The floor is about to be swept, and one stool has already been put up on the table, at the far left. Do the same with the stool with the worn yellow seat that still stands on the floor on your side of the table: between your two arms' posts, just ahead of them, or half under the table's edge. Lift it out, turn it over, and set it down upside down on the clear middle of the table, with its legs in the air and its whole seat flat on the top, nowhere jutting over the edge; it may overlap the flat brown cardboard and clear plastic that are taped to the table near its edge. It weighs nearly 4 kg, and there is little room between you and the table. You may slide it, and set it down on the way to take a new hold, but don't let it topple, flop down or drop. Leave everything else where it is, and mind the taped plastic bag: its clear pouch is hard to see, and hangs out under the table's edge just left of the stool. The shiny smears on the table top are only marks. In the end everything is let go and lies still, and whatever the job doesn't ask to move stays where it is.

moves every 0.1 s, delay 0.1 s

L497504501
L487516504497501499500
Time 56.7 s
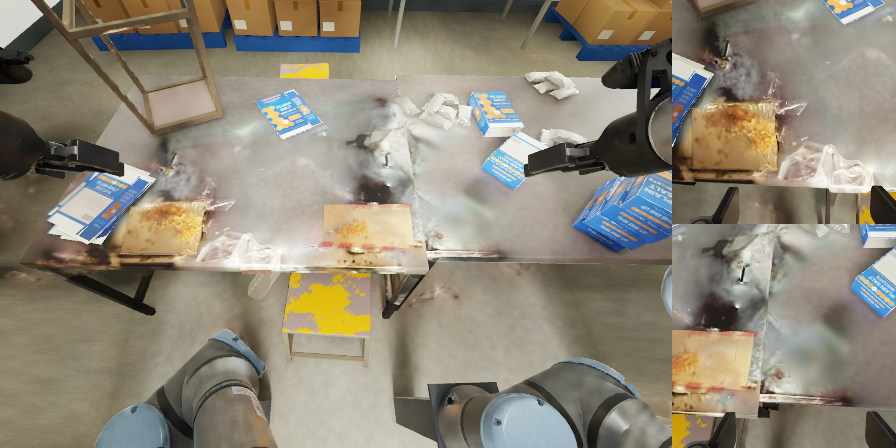C559 R589590330499588548600499504088 L407588326498587549600500504087

L473535507494503498500
L456560509491505495500
L442586508487508493500
L431611502485510490500
L445592500488508491500
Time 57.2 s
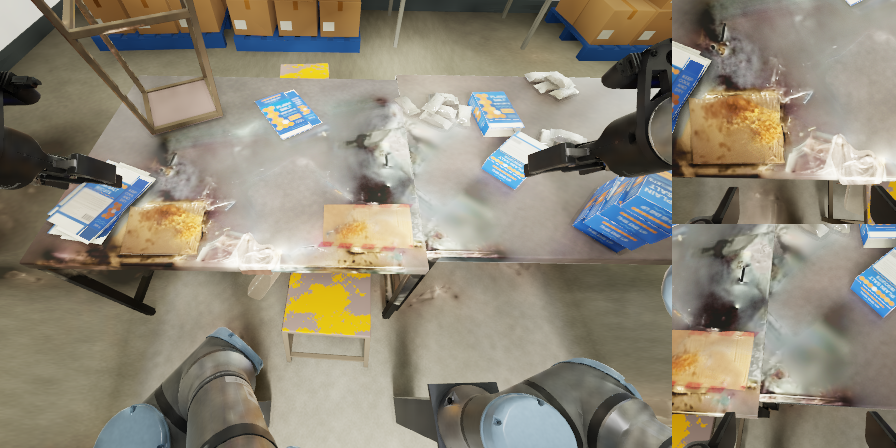C559 R589590330499588548600499504088 L397600328503591542600497500087

L443608491488510488500
L446624480488512485500
L458602481491510487500
L462619470492512484500
L472631459493513480500
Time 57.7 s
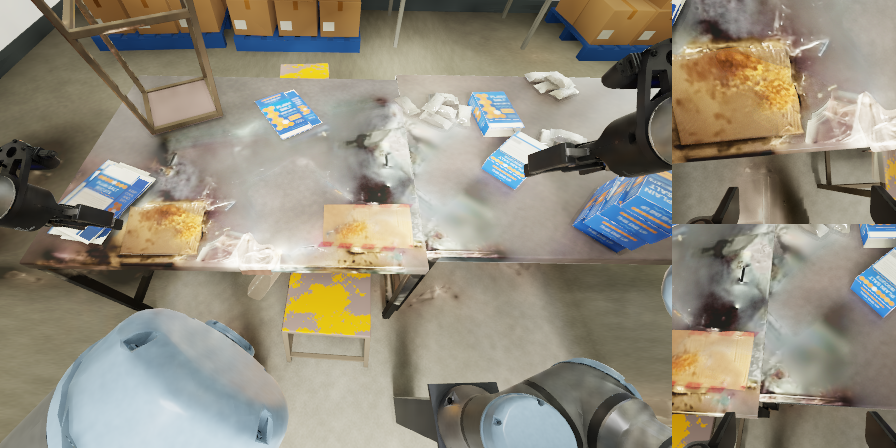C559 R589590330499588548600499504088 L380634325518594529598484491087

L481606464495511483500
L492617454497512479500
L507621446500512476500
L510596456501510480500
L524599450504510477500
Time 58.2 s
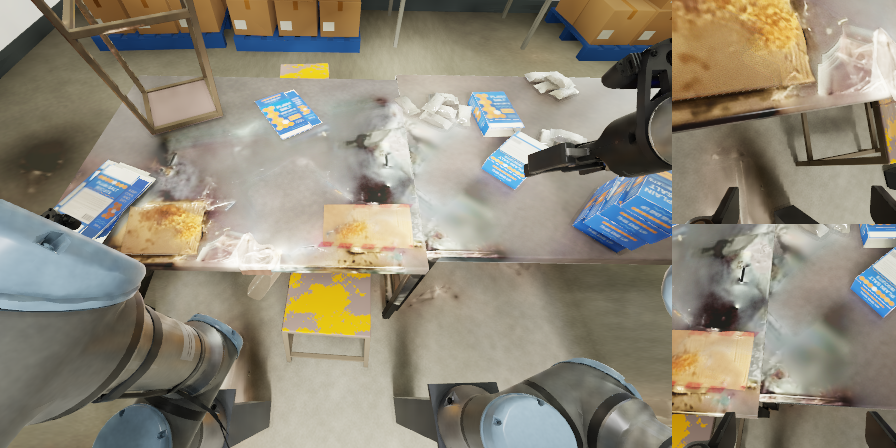C559 R589590330499588548600499504088 L375669313540589521591464480087

L539595448508510475500
L555593447512510473500
L568584449515509472500
L575570456517507473500
L576553465518505475500
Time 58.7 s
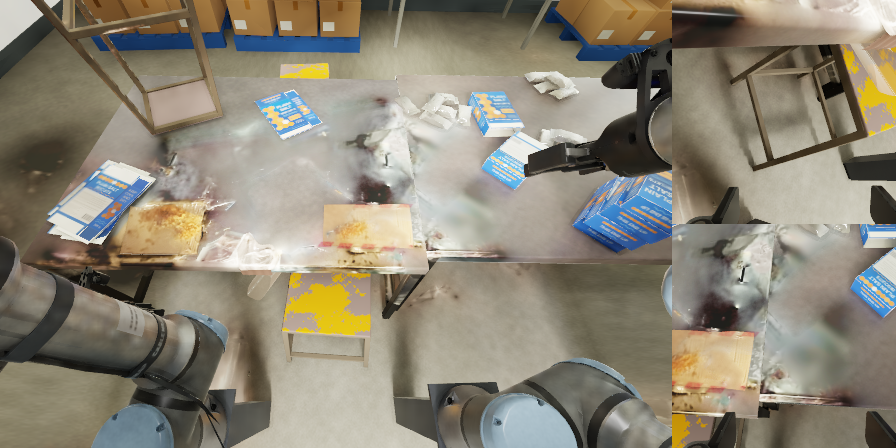C559 R589590330499588548600499504088 L386698298564574522576444467087

L571537474518503479500
L560523482516502483500
L545514489512501488500
L529507494508501492500
L517503497504500496500
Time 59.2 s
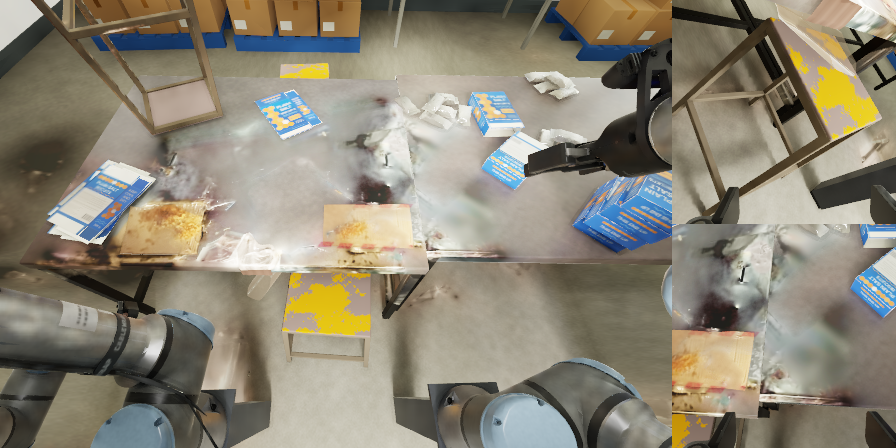C559 R589590330499588548600499504088 L406709290579554530562436454087

L509502498502500498500
L504501499
hold
hold
hold
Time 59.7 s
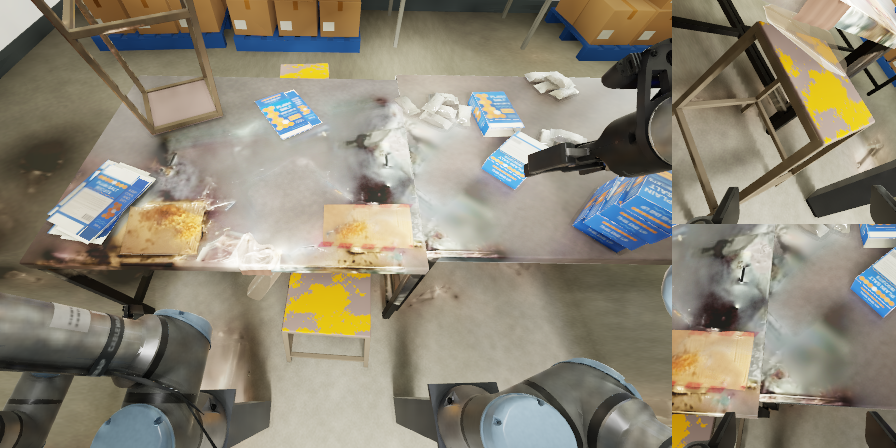C559 R589590330499588548600499504088 L409710289580551531560435453087

R497502501
R490507502499499501500
R479515504497498501500
R464525506495497502500
R448537506492496502500
R432548504490495502500
R418558499487494501500
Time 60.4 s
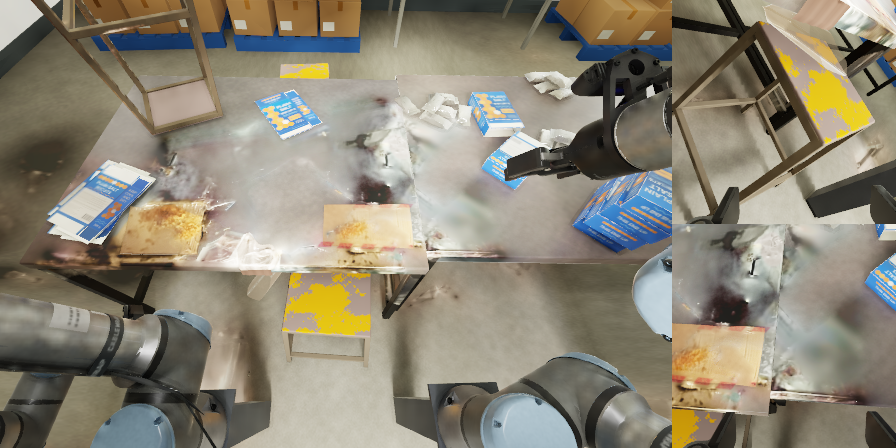C559 R581595332497589545600501506088 L409710289580551531560435453087

R406567492486493500500
R397575482485493499500
R419560482488494498500
R416565472488494497500
R414570460488494494500
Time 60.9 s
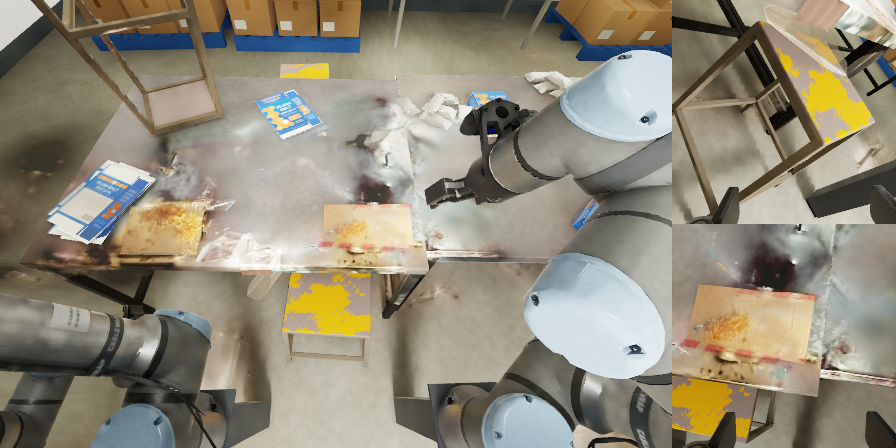C559 R555614329494595532599502513088 L409710289580551531560435453087

R407580446487493492500
R427565453490494493500
R428569441491494491500
R433573430492493489500
R435581416493493486500
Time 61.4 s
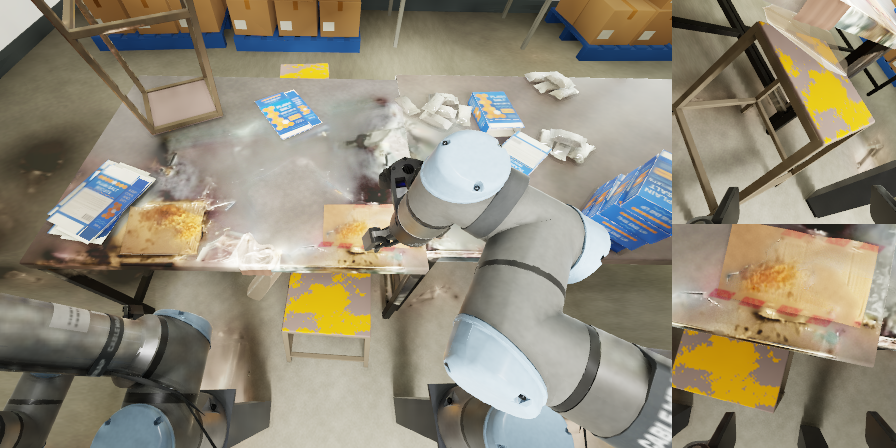C559 R532633318498598521598498519088 L409710289580551531560435453087

R451565431495494488500
R459567423497494487500
R468567418500493486500
R476572410503492484500
R486574406506491483500
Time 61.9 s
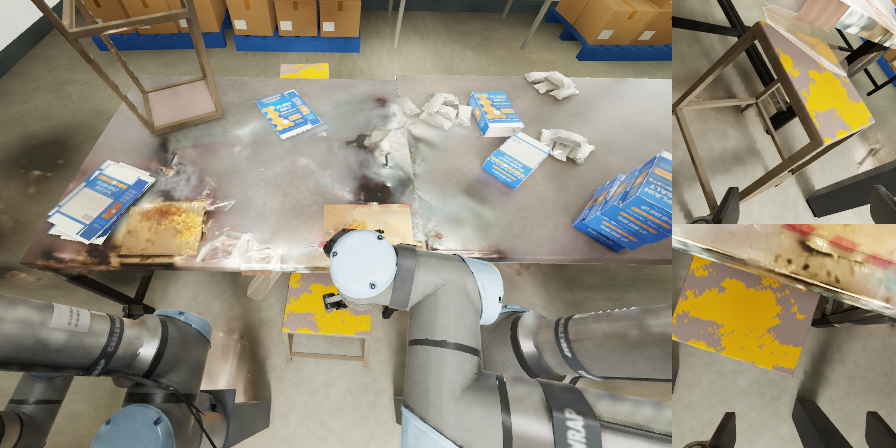C559 R514656293510598515595486526088 L409710289580551531560435453087

R498572408509491483500
R509567415512491485500
R517561424514490487500
R524554435516490489500
R527547447516490491500
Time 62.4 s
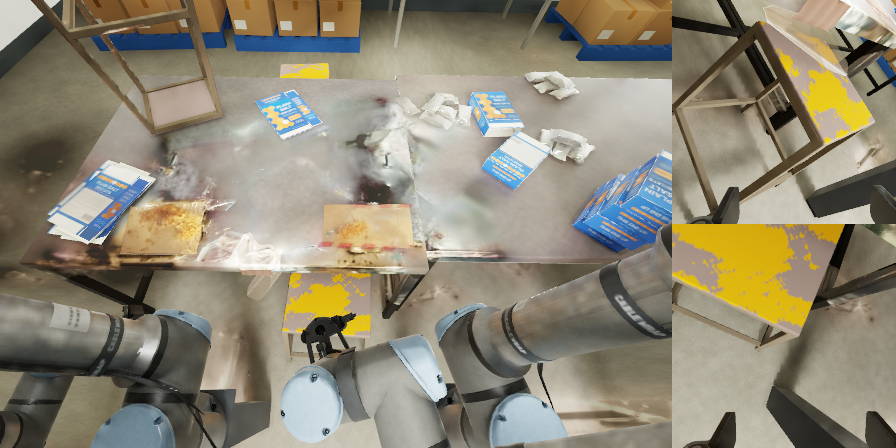C559 R513677266525594525589468533088 L409710289580551531560435453087

R528541458516491494500
R528534468516491496500
R525528476515492497500
R522522483513493498500
R517517489510495499500
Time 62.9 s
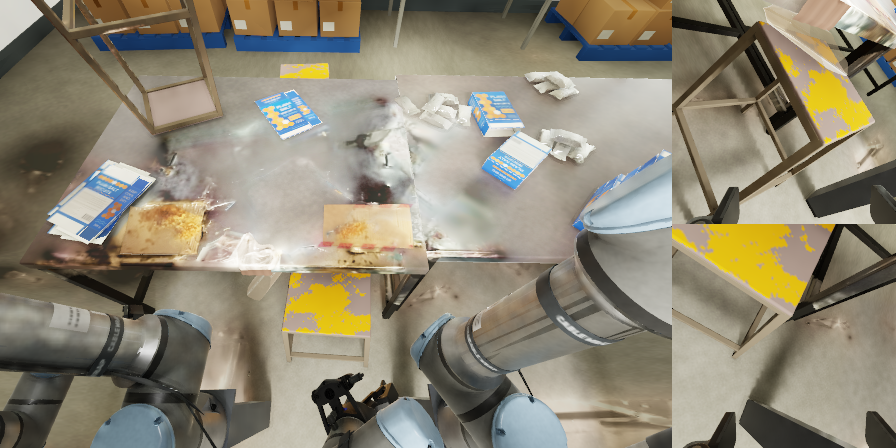C559 R521689253528586542583456535088 L409710289580551531560435453087

R512511493508496500500
R508507496505498500500
R505504498503498500500
R502502499
hold
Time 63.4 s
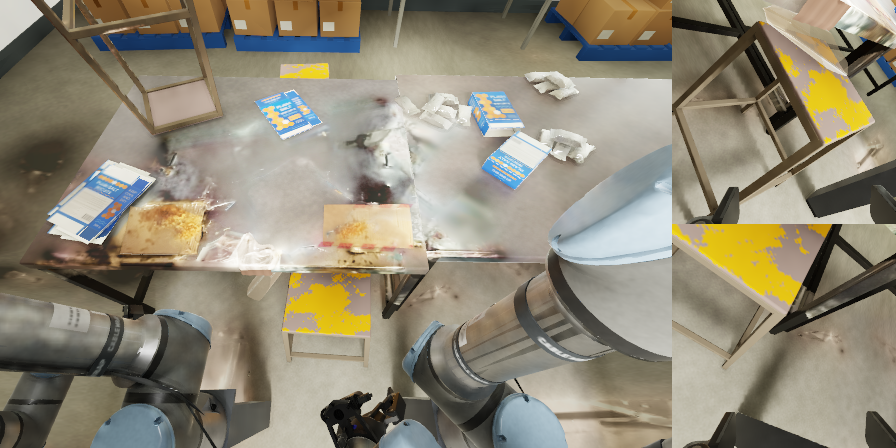C559 R525692250526583550581453535088 L409710289580551531560435453087

hold
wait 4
R499500501
R496500504503499499500
R490500507506497497500
R483501511511495495500
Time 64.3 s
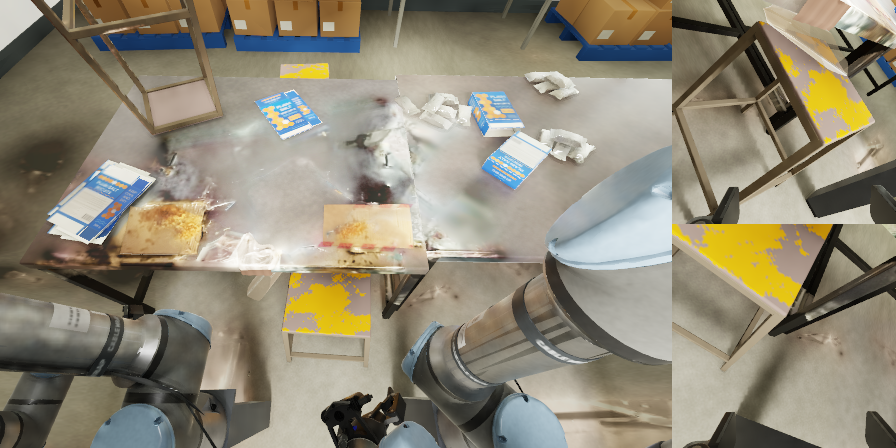C559 R524693251526582551581452535088 L409710289580551531560435453087

R476502515515492492500
R469505519519490490500
R463508522522488487500
R457513525524485484500
R453519527526483481500
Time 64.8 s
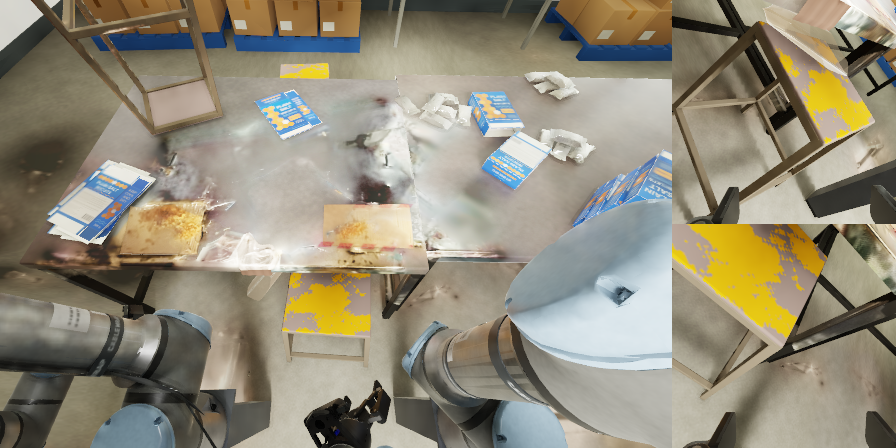C559 R517694255528570566573440533088 L409710289580551531560435453087

R451526529527482478500
R450534531528481476500
R450542532527480473500
R453549533526480472500
R457556534525480470500
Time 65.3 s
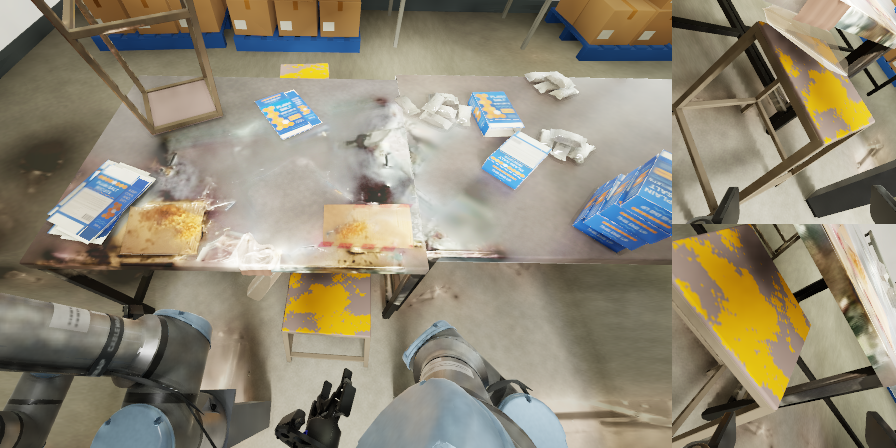C559 R502702264526542587552418524088 L409710289580551531560435453087

R462561535523481470500
R469564535521482470500
R475564535519484472500
R482561533516486474500
R488556529513488477500
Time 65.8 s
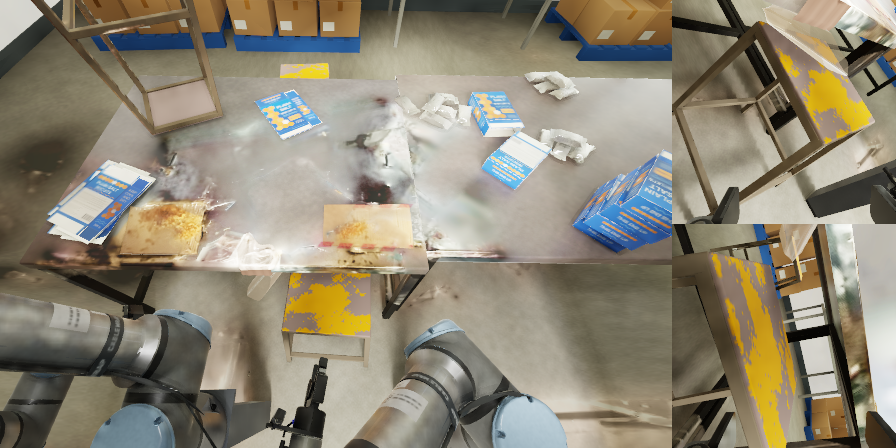C559 R492717273517516597523403511088 L409710289580551531560435453087

R492547525510490481500
R496535518507493486500
R498523512505495491500
R499513507503497495500
R500506504501499497500
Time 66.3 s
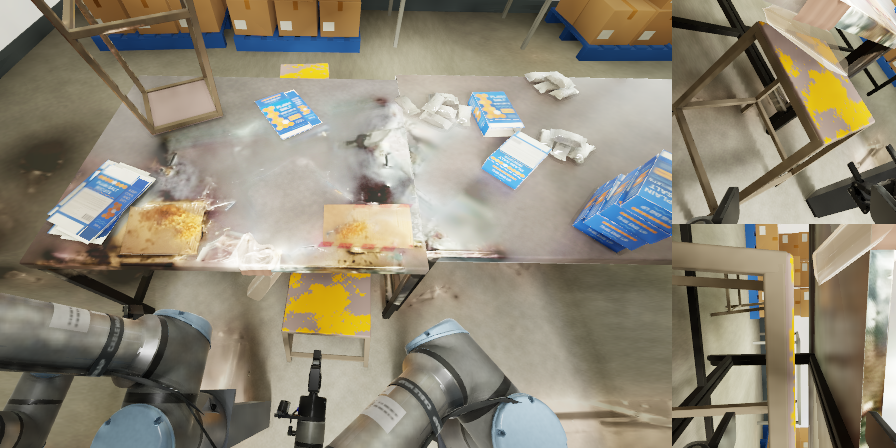C559 R488732281507501600502400501088 L409710289580551531560435453087

R500503502
hold
hold
hold
hold
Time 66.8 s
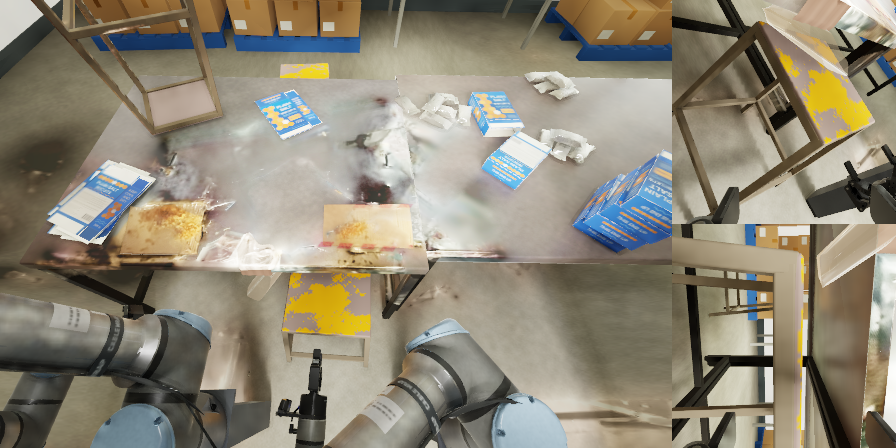C559 R488733282507500600500400500088 L409710289580551531560435453087

hold
R501500505
R502501511500499500500
R503501517
R504501518
R504501520501499500488
R505501521501499500488
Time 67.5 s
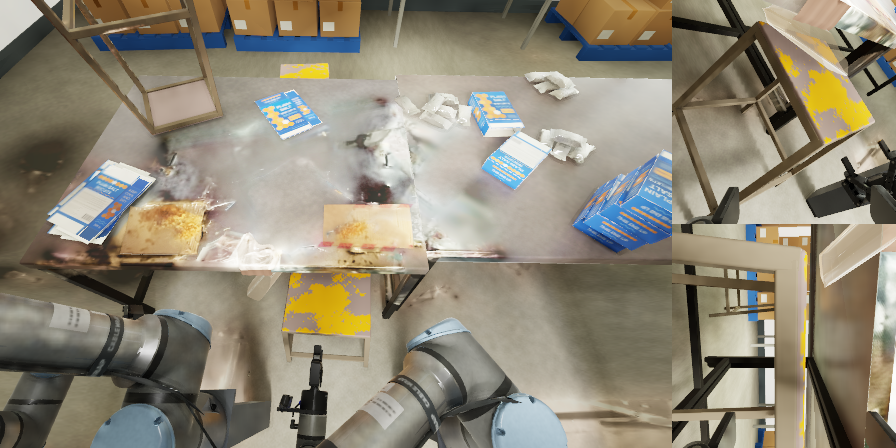C559 R489734285506501600500400501088 L409710289580551531560435453087

R505501523501499500488
R504501521
R504501522500499500479
R503500522500499500485
R503500523500499500485
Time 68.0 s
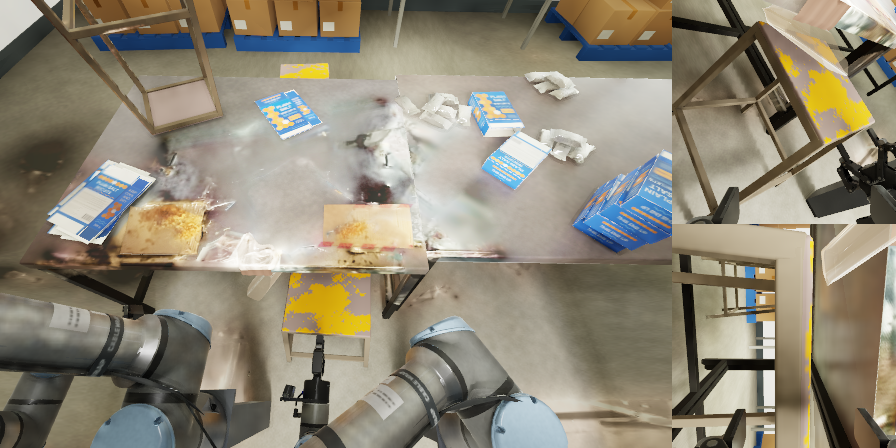C559 R490734291505500600500400500076 L409710289580551531560435453087

R502500520500499500485
R501500515500500500477
R501500511500500500485
R501500507500500500474
R501500504500500500474
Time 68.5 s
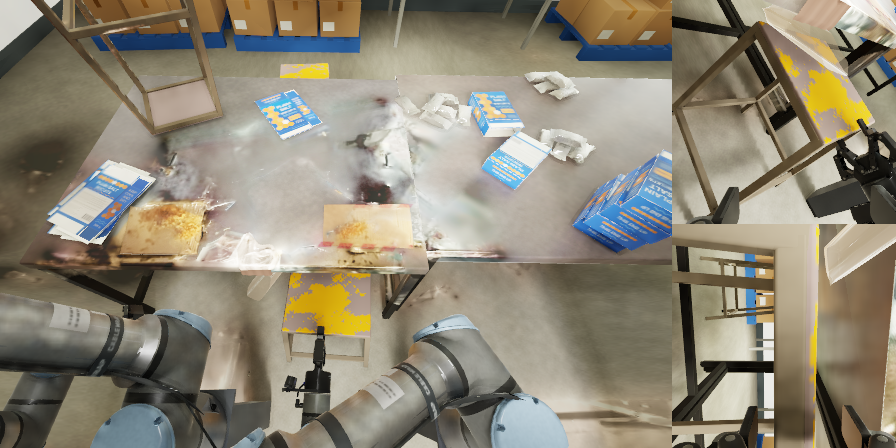C559 R490734297505500600500400500057 L409710289580551531560435453087

R501499502500500500482
R500499501500500500490
R500499501500500500495
hold
hold
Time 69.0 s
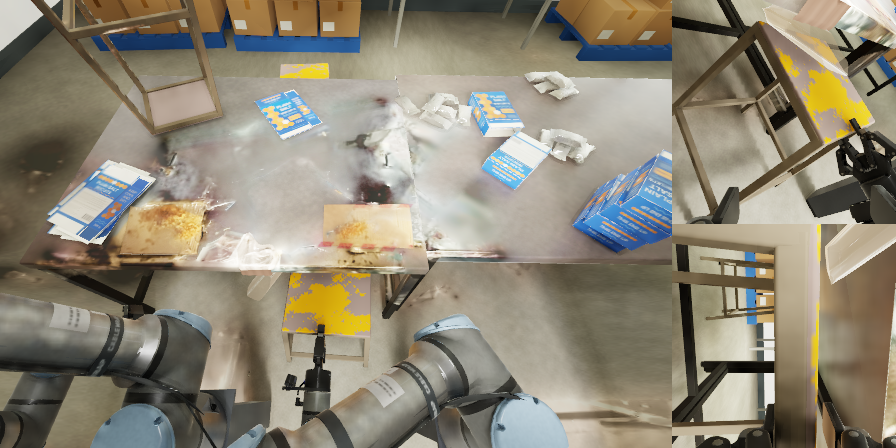C559 R490734297505500600500400500036 L409710289580551531560435453087

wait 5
R500499499500500500465
R500499499500500500465
R500499499500500500465
hold
R500499499500500500470
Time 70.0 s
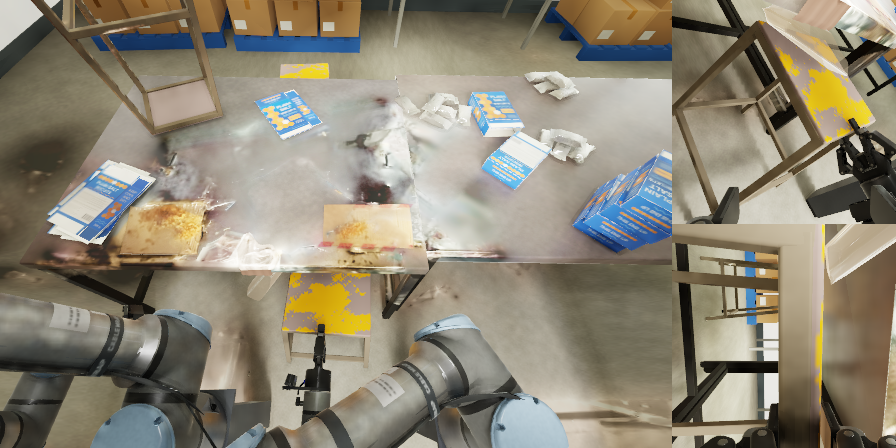C559 R491734298505500600500400500029 L409710289580551531560435453087

R500500499500500500473
R500500499500500500473
R500500499500500500473
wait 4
R500499494
R500498489
R500498483
R500498479500499500490
R500498477
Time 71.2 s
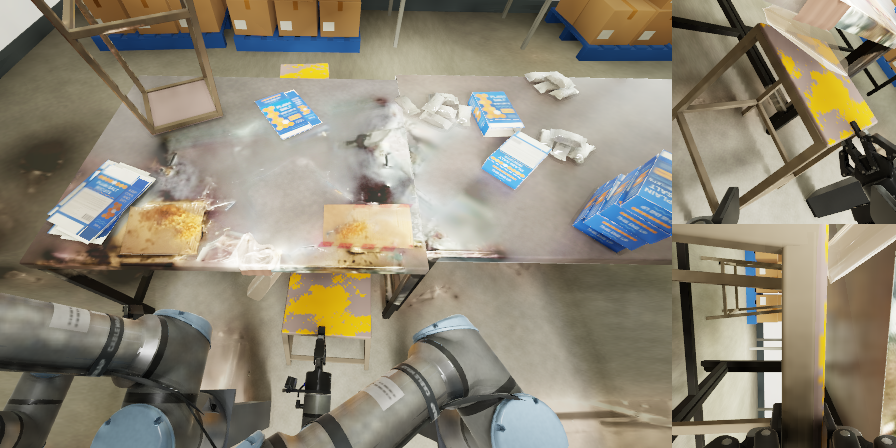C559 R491734295505500600500400500027 L409710289580551531560435453087

R500498476500498500490
R500499475
R500499475
R500499480
R500499480500498500490
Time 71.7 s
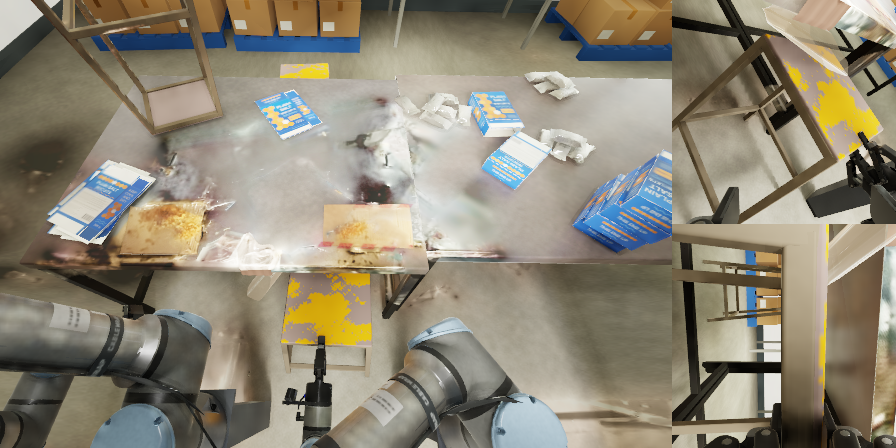C559 R491734288503500600500400500027 L409710289580551531560435453087

R500499480
R500500478
R500500476
R501500475
R500500475500499500490
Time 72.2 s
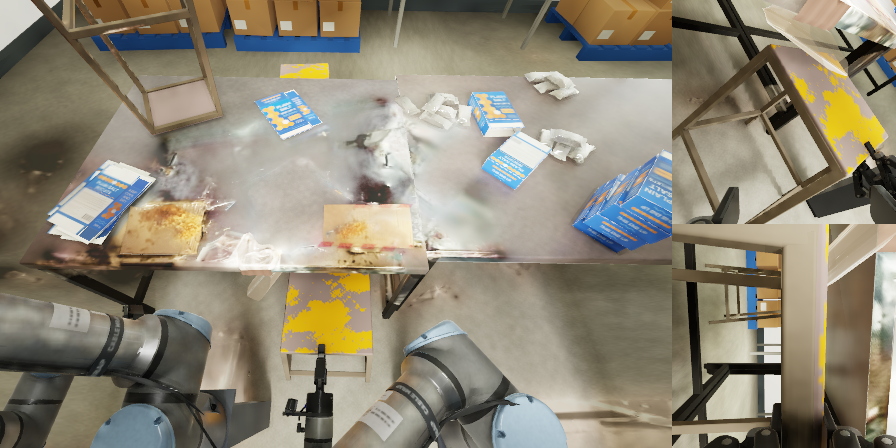C559 R491734282502500600500400500027 L409710289580551531560435453087

R500499480
R500499480
R500499480500498500490
R500499478
R500499476
